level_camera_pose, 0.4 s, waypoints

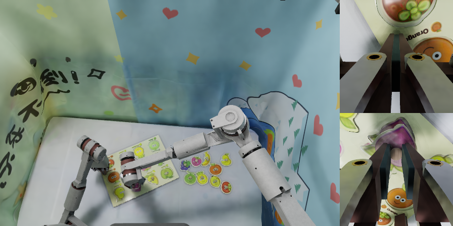R -175 1192 345, -7 100 3, -47 -1 -88, 11. L -309 1232 405, 1 100 0, 100 -1 -4, 0. Camera 1252, -2 87 49, 100 2 0
R456798336493600503453499412011 L423808351501600500600499496000

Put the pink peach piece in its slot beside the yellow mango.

R456800336482595525453513413000
